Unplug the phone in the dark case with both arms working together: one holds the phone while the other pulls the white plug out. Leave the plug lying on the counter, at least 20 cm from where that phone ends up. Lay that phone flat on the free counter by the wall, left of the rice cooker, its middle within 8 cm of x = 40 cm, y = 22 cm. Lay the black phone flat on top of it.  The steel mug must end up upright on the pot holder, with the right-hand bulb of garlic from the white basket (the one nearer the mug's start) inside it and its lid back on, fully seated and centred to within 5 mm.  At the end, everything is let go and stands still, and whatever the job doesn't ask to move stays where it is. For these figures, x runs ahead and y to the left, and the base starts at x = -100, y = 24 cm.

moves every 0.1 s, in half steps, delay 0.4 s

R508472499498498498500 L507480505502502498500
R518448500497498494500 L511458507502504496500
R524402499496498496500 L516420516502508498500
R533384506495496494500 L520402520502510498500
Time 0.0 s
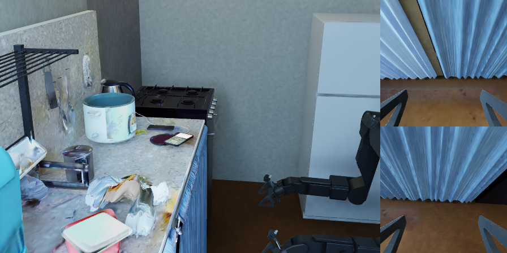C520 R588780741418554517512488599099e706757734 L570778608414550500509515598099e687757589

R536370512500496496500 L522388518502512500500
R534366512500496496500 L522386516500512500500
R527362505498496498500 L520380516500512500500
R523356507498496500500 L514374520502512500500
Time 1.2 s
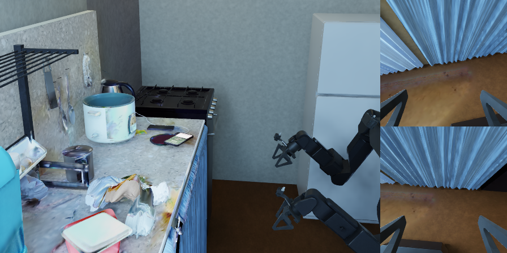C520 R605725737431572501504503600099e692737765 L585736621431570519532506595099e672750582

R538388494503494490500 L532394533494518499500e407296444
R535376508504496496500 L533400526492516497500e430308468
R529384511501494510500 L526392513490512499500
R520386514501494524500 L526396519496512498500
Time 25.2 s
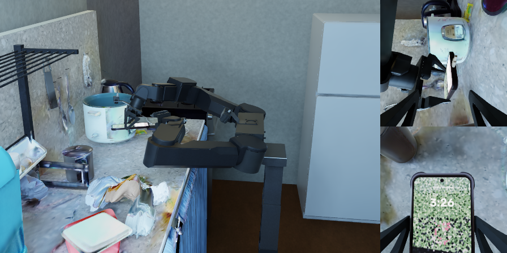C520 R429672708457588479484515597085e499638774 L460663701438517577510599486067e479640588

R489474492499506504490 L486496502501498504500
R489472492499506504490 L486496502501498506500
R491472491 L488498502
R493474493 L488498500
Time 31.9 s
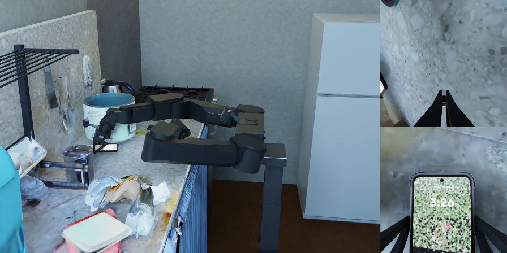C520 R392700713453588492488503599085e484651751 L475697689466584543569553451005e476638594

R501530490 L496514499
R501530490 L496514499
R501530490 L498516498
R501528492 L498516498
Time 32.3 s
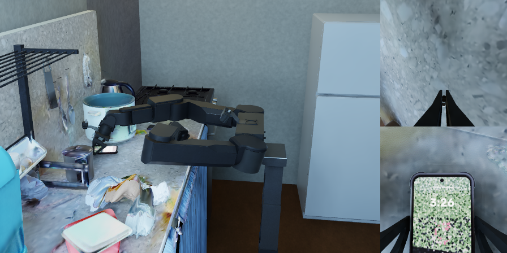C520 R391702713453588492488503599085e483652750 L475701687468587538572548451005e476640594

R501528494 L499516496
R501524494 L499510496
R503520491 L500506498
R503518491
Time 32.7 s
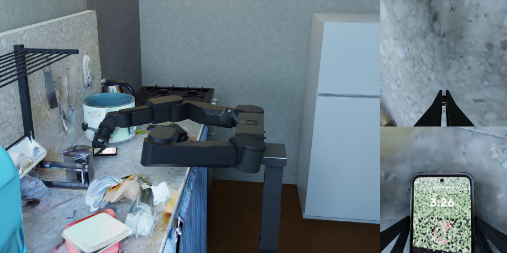C520 R390704713453588492489503599085e483654750 L474703687468587538573548451005e475642595

R502518490
R502518490
R503518491
R503514493
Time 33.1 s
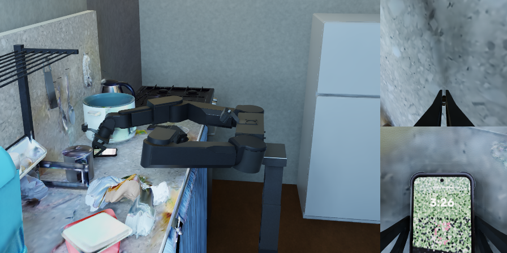C520 R390706713453588492489503599085e483654750 L474705687468587538573548452005e474643595

R502510498
R502504498
R502504498
R502504498502498500514 L500498498500498498518
R502504498502498500514 L500498498500498498518
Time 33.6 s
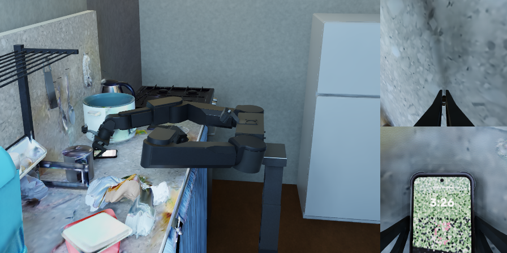C520 R390707712453588492488502599085e483655749 L474705687468587538573548452005e474643595

R502504498502500500513 L500498498500500500515
hold
hold
hold
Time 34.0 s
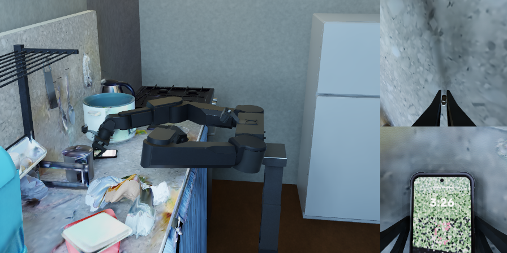C520 R390707712453588492488502599090e483655749 L474705687468587538573548452013e474643595

hold
R517482504 L506474489
R531462507 L515450480500498500500
R559442514 L502420471509486503505
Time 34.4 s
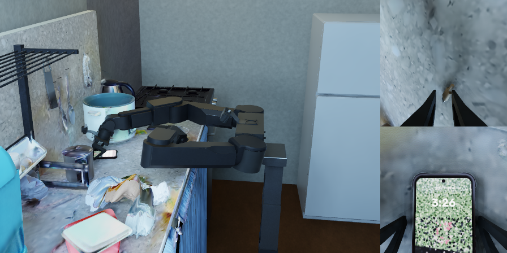C520 R390707712453588493488502599097e483655749 L473705687468587538573548452021e475643594

R575424531497500507500 L488402471515476504505
R580440533497500507500 L478422473515474504508
R580464521497496507500 L478442485513476504506
R576478509497496505500e537504573 L482458488510478501500
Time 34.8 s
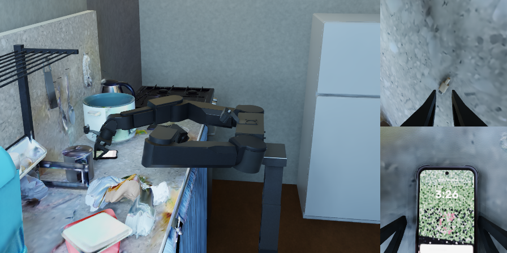C520 R395705711454589494488500599097e484653752 L475701684470588537576545454022e477641591

R551482503496496503500e525508549 L489468496507490503500
R546480509495498505496 L487464494508488503506
R562488521496502503500 L480460491510480501506
R575482529495500505500 L476450485512478502500
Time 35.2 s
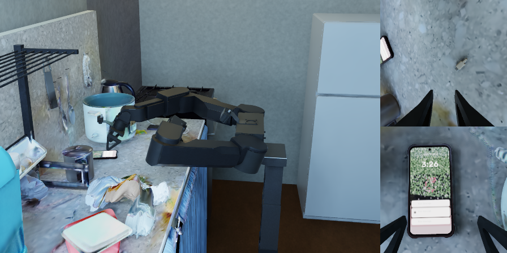C520 R409697719451587497492499600097e491648767 L471689679463585537584548474029e483636583

R545480520495500505500 L483462492508488503500
R546478513497498505500 L483464492508486503505
R558476520497502507500 L475458492510478502505
R571470530497500509500 L468448487512476502500
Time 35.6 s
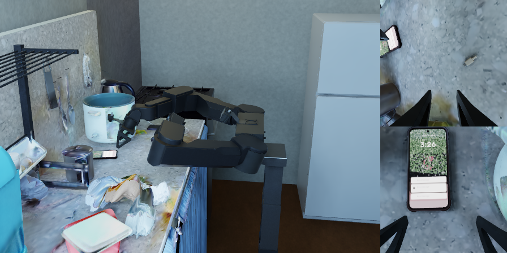C520 R419696722449586497493499600094e496648776 L468685677459583537586549486034e485635581

R544472524497500507500 L479462493508486503500e519474491
R542472522497500507500 L475464492510484502506e519476491
R551474531497502507500 L469464484510480501506
R563472545499504508500 L461460480512476502500
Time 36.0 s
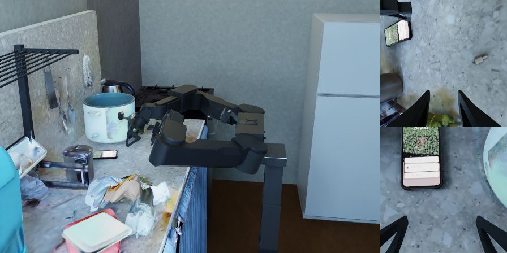C520 R430696726448585497494499600094e502649784 L465680674455582536587549500038e487634579

R539474533499504508500 L472468486508484503500
R537478529499500506500e540508537 L474468490508486503505
R543480542499502506500e553514545 L465464485512478502505
R554486561495506505500 L456458478514474502500e517482491
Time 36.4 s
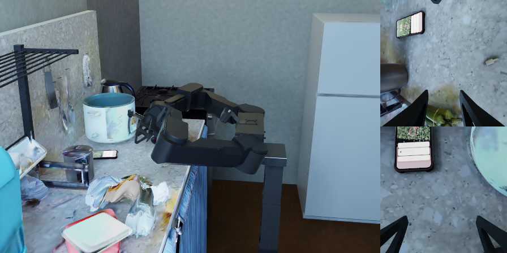C520 R439694732446584498496499600094e509648791 L460675672450579535586548514042e489632577

R537492543496504503500 L472466488508486503500e516480496
R530492540499502504495 L467470485508484503500
R533492548499502504495 L459474480512478500500
R543492572499508504500 L450470473514476500500
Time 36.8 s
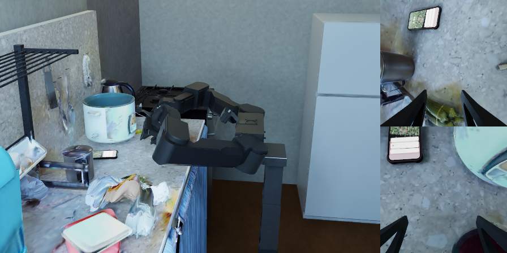C520 R447691740443582500497499600094e517649798 L455671669446577533584547528046e491632575

R526490553497506505500 L467478483508484501500
R521492545499504504500 L463480483508484501507
R522494553 L455478480512480502507
R528496579499508504500 L441476472514474502500
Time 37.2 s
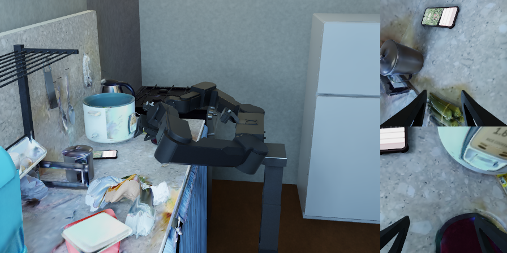C520 R453692749442582501499499600089e526650805 L448667665441575531579545541046e493631574

R519496560499510504500 L463484479508484501500
R514498553498508502500 L456490478508486501500
R511498559 L446490474512480502500
R515500589498510502500e574526523 L430488462514472502500
